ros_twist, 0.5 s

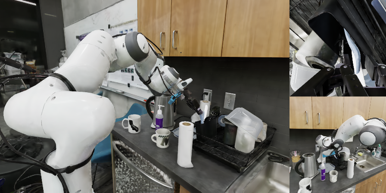R 767 70 187, 23 -66 -72, 64 66 -40, 30. Camera -104 -398 517, 66 71 -24, 73 -68 0

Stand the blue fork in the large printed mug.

twist: {linear: {x: 0.001, y: -0.005, z: -0.005}, angular: {x: 0.00, y: 0.00, z: -0.01}}
gripper: {position: 0.031}
